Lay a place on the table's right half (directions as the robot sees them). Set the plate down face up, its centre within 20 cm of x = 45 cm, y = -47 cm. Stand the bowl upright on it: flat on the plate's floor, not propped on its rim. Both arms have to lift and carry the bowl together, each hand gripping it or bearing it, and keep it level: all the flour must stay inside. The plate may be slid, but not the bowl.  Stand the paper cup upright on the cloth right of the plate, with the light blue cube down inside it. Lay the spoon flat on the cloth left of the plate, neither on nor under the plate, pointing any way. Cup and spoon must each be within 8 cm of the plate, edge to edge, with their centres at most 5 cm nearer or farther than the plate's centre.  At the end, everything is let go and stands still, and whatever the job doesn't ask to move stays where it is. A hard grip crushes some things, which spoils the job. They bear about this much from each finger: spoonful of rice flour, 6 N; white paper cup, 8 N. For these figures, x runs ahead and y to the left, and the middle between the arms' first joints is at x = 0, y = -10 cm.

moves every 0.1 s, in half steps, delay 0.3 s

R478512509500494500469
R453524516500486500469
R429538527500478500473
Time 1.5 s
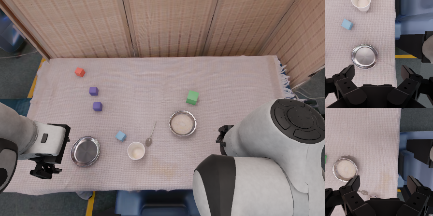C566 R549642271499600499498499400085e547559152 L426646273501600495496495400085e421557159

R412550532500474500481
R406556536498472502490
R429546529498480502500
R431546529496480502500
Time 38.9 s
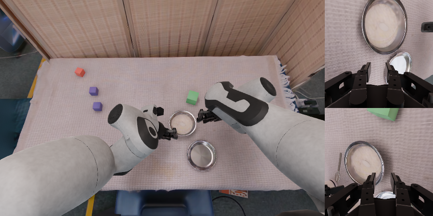C566 R549695318459591500591541500028e561561229 L515697301555584499584445497028e446563231

R500504508 L500506550498496510500
R502500508 L502508544498496510500
R504498506 L504508540498496510500
R504498504 L504506538498496508500
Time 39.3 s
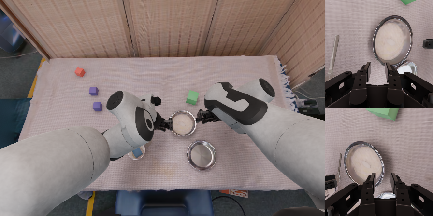C566 R548696318458591500591542499028e561562230 L510695310549587500587451497028e445564232

L506506536498496506500
L504506534498498506500
L504504534498498506500
L504504534498498506500
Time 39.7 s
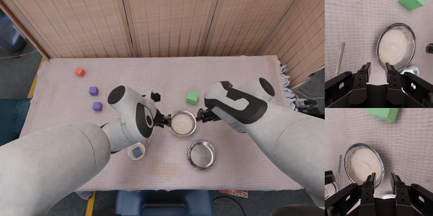C566 R549696320458591501591542499028e561562230 L508695314545589500589455498028e446564234

L507504528498496506500
L511506523498496504500
L513506517498496504500
L513506515
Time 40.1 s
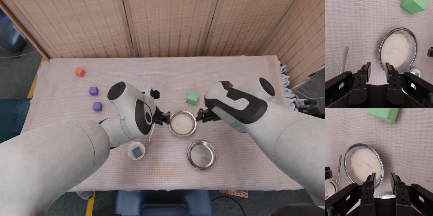C566 R549696320458591501591542499028e561562230 L507695317544590500590456497028e446565234

L513506515
L511506517
L511506515
L508506510
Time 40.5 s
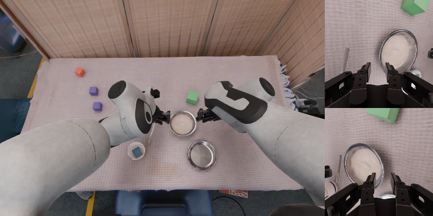C566 R549696320458591501591542499028e561562230 L507695317543590500590457498028e446565235

L504504506
hold
hold
L498496498
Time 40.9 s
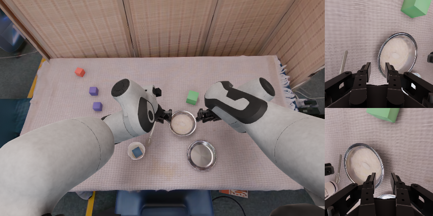C566 R549696320458591500591542499028e562562230 L508696319542591500591458499028e448567236

L498496496
L500496496
L500496496
L500496496
L500496496
L500496496
L500496496
R492514500 L510512496
R488526497 L516524495
R486532497 L520528495
R484538499 L520538497
R486540501 L518542503
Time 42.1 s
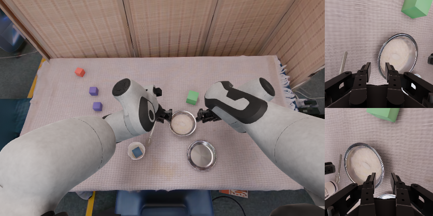C566 R549696319458591500591542499028e562562231 L508696320542591500591458499028e448567236

R488538505 L518540509
R490534506 L517538515
R492528508 L517530519
R492526508 L517530519504496498500
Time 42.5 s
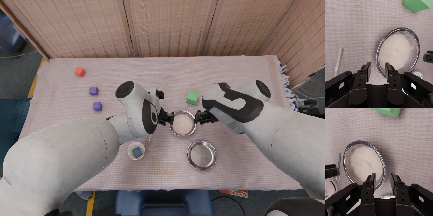C566 R546700318457590498590543499028e562564233 L511699317541591497591458499028e450568237

R492526508 L517530519504496498500
R492528508 L517530517504496496500
R492524508 L515526517504496496500
R494520508 L513522517506496496500
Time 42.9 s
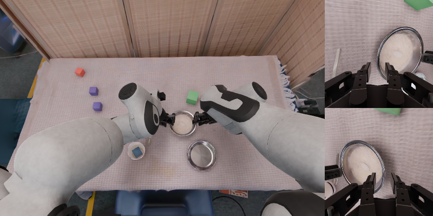C566 R545702318457590498590543499028e562565234 L512702317541591497591459499028e451570239

R496514508 L509518518506496498500
R498510508 L509514518506498498500
R498510508 L507514516506498498500
R496508506504502498472 L507514516506498498472
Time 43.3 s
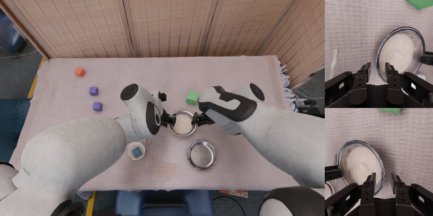C566 R544704318457590498590543499028e563566236 L513704317541591496591459499028e451571240

R496508502502500500472 L507514512504498498472
R498504498500500500475 L506512508504500498476
R500502496500500500484 L504506506502500498486
R498500496500500500491 L504504502502502498490
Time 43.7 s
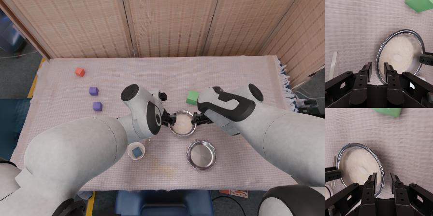C566 R544705319458591500591542499025e563566236 L513704318541591498591459500024e452571240

R498500496498500500490 L504504502500502500490
R498500496498500500491 L502504502500500500490
R498500496 L502504500
R498500496 L502504500
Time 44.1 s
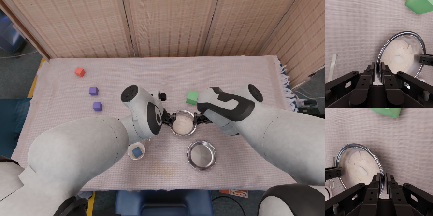C566 R544706320458591501591542499010e563567236 L513705319542591499591458500010e452572241

R498500496 L502504500
R498500496 L502504500
R498500496 L502504500
R498500496 L502504500
R498500496 L502504500
R498500496 L502504500
R498500496 L502504500
R498500496 L502504500
R498500496 L502504500
R498500496 L502504500
R496500496 L502504500
R496500496 L502504500
R496500496 L502504500
R496500496 L502504500
R496500496 L502504500
R496486496 L502492500
R496474496 L502480500
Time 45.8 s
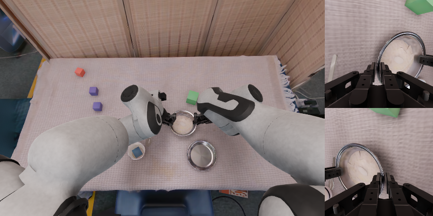C566 R545706320458591500591542499010e563566236 L513705319542591499591458500010e452572241

R500450492 L504454496
R502426490 L506430492
R518408463 L524412463
R533400433 L537398432
R542418408 L546416404
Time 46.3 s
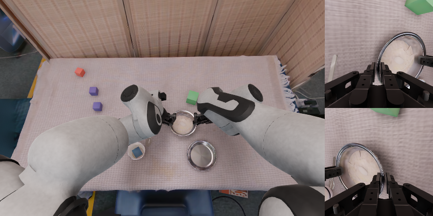C566 R545705319458591500591542498010e563566236 L513705319542591500591458500010e452572241

R543442394 L549438388
R537462396504494502491 L543458390
R535474401504494504491 L539470394
R532478405506494504491 L539474396
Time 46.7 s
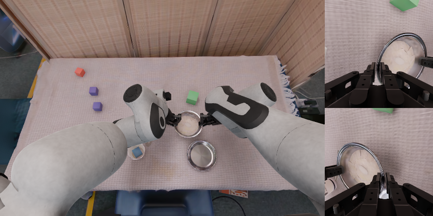C566 R551696313459591500591541496009e561560227 L519696314543590500590457498010e452568235

R532478411506494504491 L539474402
R530480419508494504491 L534476411
R525480431508494506491 L530476421
R519482445508496506491 L523478435
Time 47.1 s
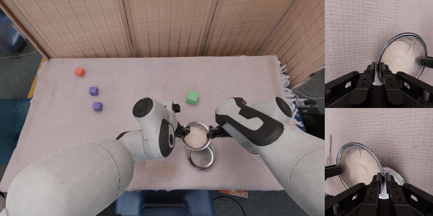C566 R557695300460592498592540496009e559556219 L526695301542591498591458498010e452565229

R512482457508496506491 L517478445
R506482466508496506491 L512478457
R501486478508496506491 L505482468
R499488486508496506491 L503486476
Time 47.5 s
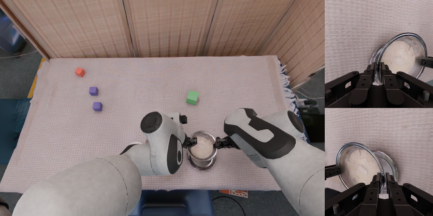C566 R563696289460592498592540496009e557554214 L532696290542591498591458498010e454563226

R496492492508496506491 L501488480
R496496494510496504491 L501492484
R496498494510496504491 L503496486
R498502496510496504491 L503498488
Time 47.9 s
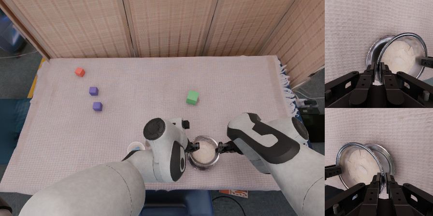C566 R565697284460592497592540496009e557554212 L534697285542591498591458499010e455563225

R498500500510496504491 L502496492
R498496504510496504491 L504494496
R498494506510496504491 L502492498
R498494508508496504491 L502490500
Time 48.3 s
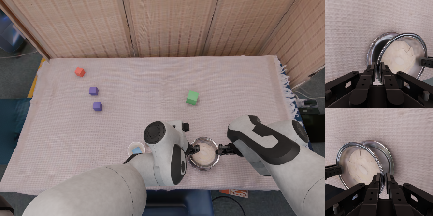C566 R565698282459591497591540496009e557554212 L534699283542591498591458499010e455563224

R498494508508498504491 L502490500
R498494508508498504491 L502490500
R498494508508498504491 L502490498
R496494506506496502491 L502490498
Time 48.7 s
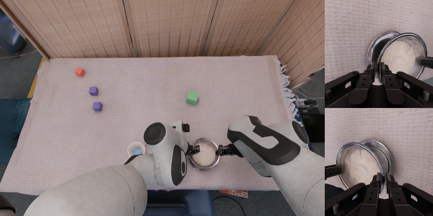C566 R565698282459591497591541497009e557554212 L534699283542591499591458500010e455563224

R496494504 L500492496
R496496504 L500492496
R494496502 L500492496
R494496502 L500492496
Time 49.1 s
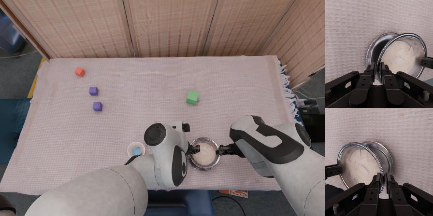C566 R566698283458591500591542498009e558554212 L534699283542591500591458499010e455563224

R496496502 L500492496
R496496502 L500492496
R496496502 L500492496
R496496502 L500492496
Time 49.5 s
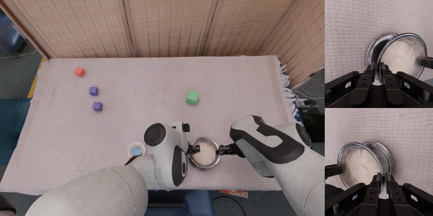C566 R566698283458591500591542499009e558554212 L534699283542591500591458500010e455563224

R496496502 L500492496
R494508502 L498504496
R494518504 L498514496
R494522504 L498518496
R496528504 L500524498
R498530504 L502526498
R500532504 L504528498
R502528504 L506524500
R504528506 L508524502
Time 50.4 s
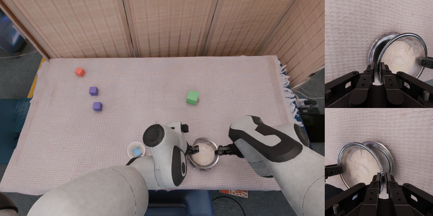C566 R565699283457590500590543499009e558554213 L534700283542591500591458501010e456564225

R506528508 L510524504
R506522508 L510520504
R506518508 L510514506
R506512510 L510510506
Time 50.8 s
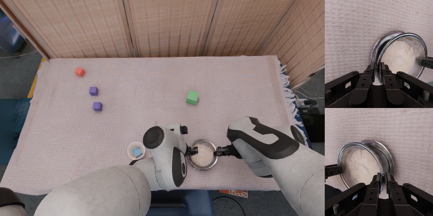C566 R564703282457590500590543500009e560555215 L533703282542591500591458501010e457565226

R506510510 L510506506
R504508510 L510506506
R504508510 L508506506
R504508510 L508504506
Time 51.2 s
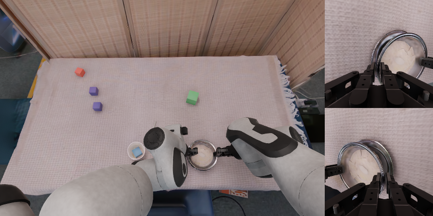C566 R564704282457590499590543500009e560555216 L533704282541591500591459501010e458566227

R502506508 L506504504
R500504508 L506500502
R500506506 L504500500
R498506504
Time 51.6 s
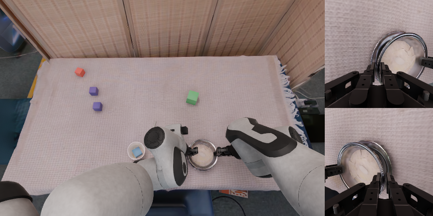C566 R565704282458591500591542500009e560556217 L534705283542591500591458500010e458566228

R498504502
R498504500 L502500496
R498504500 L502500496
R498504500 L502500496
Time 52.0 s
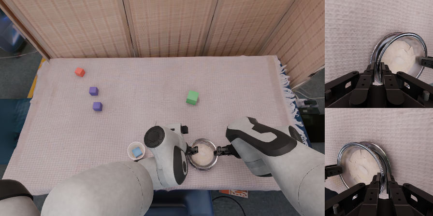C566 R565705283458591500591542500009e561556217 L534705283542591500591458500010e458567228

R498504500 L502500496
R498504500 L502500496
R498504500 L502500496
R498504500
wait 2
R498504500500500500519 L502500496500502500518
R498504500500500500519 L502500496500502500518
R498504500500500500517 L502500496500502500517
R506500502500504500509 L492504498500500502508
R516496503 L482506499
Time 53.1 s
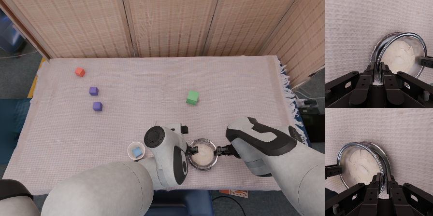C566 R565705283458591500591542500010e561556217 L534705283542591500591458500011e458567228

R518494503500506498500 L480504501
R518494503 L480502501
R514494501 L482500499
R510494498 L486500497
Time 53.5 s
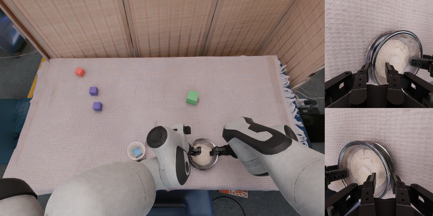C566 R563706283457590499590543501028e561556218 L537705283543590499590457499028e458567228

R506494498 L492498496
R502496498 L496496496
R506480496 L490476498
R512466497 L484460497
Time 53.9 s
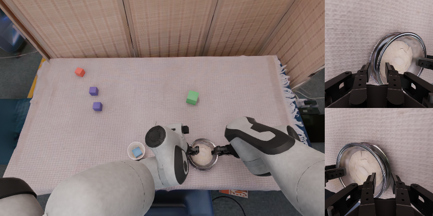C566 R565706283458591500591542499028e561556218 L535706283542591499591458500028e458567229

R520446495 L472436499
R526430493 L462418496
R501432488498496498500 L444416495498502504500
R473440485498496496500 L428422497496502506500
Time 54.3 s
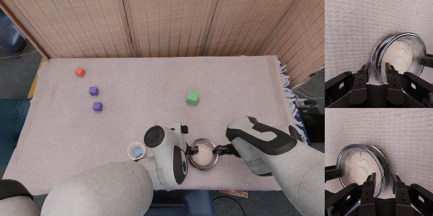C566 R566704284458591501591542498028e561556217 L533704284542591500591458499028e457566227

R449454480498496494500 L420434498496502508500
R423472474496496490500 L410450500496502510526
R405484470497496488500 L406462502497504512526
R397490469497496486500 L402468504497504512523
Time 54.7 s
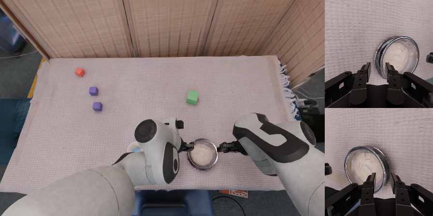C566 R568696285459591503591541498028e557553211 L526694286541591501591459496028e450560221

R423494474499498488500 L428478501498502510513
R427496477501500488540 L426482503496502510500
R427496479503500488540 L424484505498502510500
R419498478503500488540 L411486510497504512500
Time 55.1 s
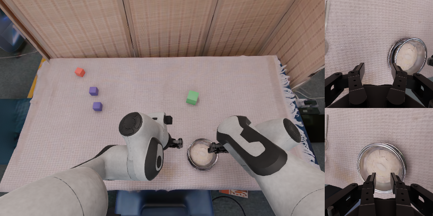C566 R556693284463593500593537499028e551552206 L513689289536593501593464493052e443556216

R433498479502500490540 L430488507498502508500
R429498479503500488537 L426486507498502508500
R427498479503502488529 L422486508498504510500
R417498478503502486521 L411486510497508512500
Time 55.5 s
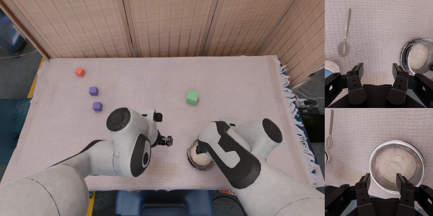C566 R546692282467594499594533499052e546551202 L502687291532595501594469490054e439554214

R435498479502500490513 L430488509498506508500
R433498479503500488500 L425486511498506508500
R431498479503500488500 L421488510500506510500
R423498478503502486500 L409488512499508512500
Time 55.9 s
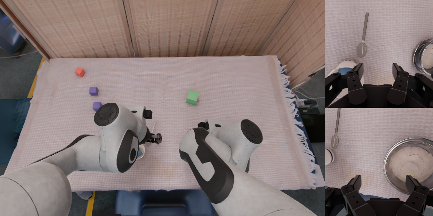C566 R535692281472596499596528499083e542551199 L491687293527596501596473489054e435553213

R439500479503500488500 L430488509500506508500
R437500479503500488500 L426488509498506508500
R437500479503500486500 L421486510498508510500
R429500479501498484500 L409486514499510512500
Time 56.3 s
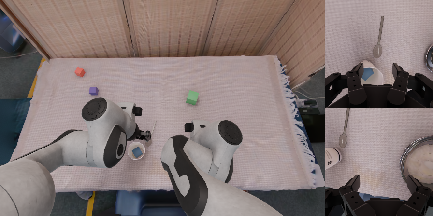C566 R524691280476597499597524499085e539551197 L480686296523597501597478486054e432552212

R445502481501498486500 L427488511500508508500
R441500483503498486500 L423488511500506508500
R436498489503498488500 L421488510498508510500
R424496489503498486500 L409488514497508512500
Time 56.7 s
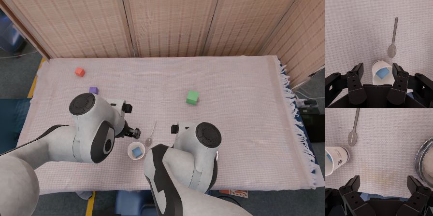C566 R514691279480598499598520498085e537551195 L469685299518598501597482483054e429552211

R438498491502498490500 L429488511498506510500
R432500491502498490500 L425486515500506510500
R430502491501498488500 L421486516500508510500
R420504490501498488500 L411486520497508512500
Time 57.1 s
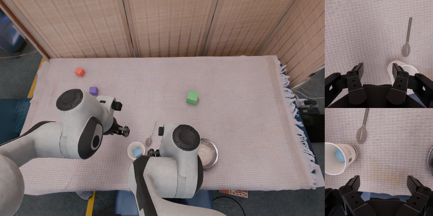C566 R505690277486599500599514498085e535551194 L457684301514599501597486480054e427552210

R432506491498498492500 L429488517498506508500
R428506491498498492500 L425486521498506510500
R432508493496498492500 L427486521498508510500
R432508493496498492500 L427486521498508510500
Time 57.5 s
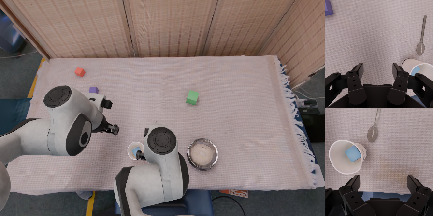C566 R495689276492600501600508498085e533551194 L446684303509600501597491477054e425552210

R438508491496498494500 L433486521498506510500
R454510492494498496500 L447488518498504508500
R466510492494498496500 L457490516498504508500
R472510493494498496500 L463492514498504506500
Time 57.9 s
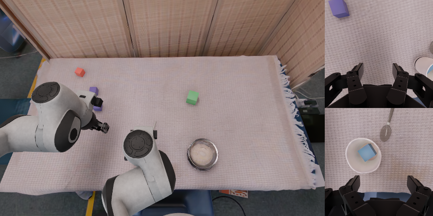C566 R487689275496600502600504498085e533551197 L437683305506600501597494475054e424552210

R476508493494498496500 L465494512496504506500
R478508491492498496500 L467494513496504506500
R480508489492498494500 L467496513496502506500
R482506489492498494500 L469496513496502506500
